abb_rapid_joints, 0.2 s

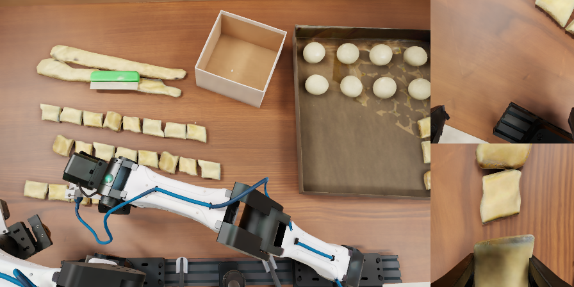R joints 70 140 122 -56 -3 -16, 179 264 60, 3 28 -96, 100 -8 1, 39. L joints 77 66 49 -66 8 46, 67 433 128, 17 8 -98, 50 -87 1, 94. Camera 38 27 919, 29 0 -96, -2 -100 -1
T_ROB_R: MoveAbsJ [70.3,140.0,122.4,-55.8,-3.3,-15.7], vmax, fine, tool0;
T_ROB_R: g_MoveTo 39.1;
T_ROB_L: MoveAbsJ [76.8,65.9,49.1,-65.7,7.9,46.3], vmax, fine, tool0;
T_ROB_L: g_MoveTo 94.4;

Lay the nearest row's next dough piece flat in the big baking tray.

T_ROB_R: MoveAbsJ [70.3,140.0,122.2,-55.4,-3.5,-15.7], vmax, fine, tool0;
T_ROB_R: g_MoveTo 37.9;
